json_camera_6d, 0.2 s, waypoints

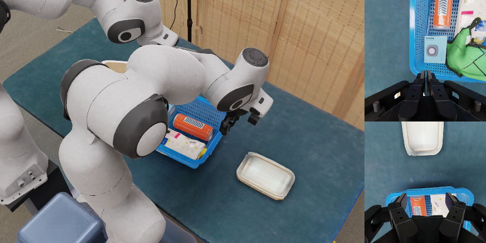R 155 9 1256, -8 52 85, -56 68 -47, 66. L -95 -183 1382, 4 53 85, -44 77 -46, 4. Camera 1204, 0 -61 -79
{"right": {"position": [0.155, 0.009, 1.256], "rotation": [0.823, 0.517, -0.235, -0.562, 0.680, -0.471], "gripper": 0.066}, "left": {"position": [-0.095, -0.183, 1.382], "rotation": [0.896, 0.355, -0.265, -0.441, 0.770, -0.460], "gripper": 0.004}}

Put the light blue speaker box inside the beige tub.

{"right": {"position": [0.154, 0.009, 1.257], "rotation": [0.823, 0.519, -0.229, -0.561, 0.682, -0.469], "gripper": 0.066}, "left": {"position": [-0.086, -0.157, 1.399], "rotation": [0.896, 0.354, -0.269, -0.443, 0.766, -0.467], "gripper": 0.045}}
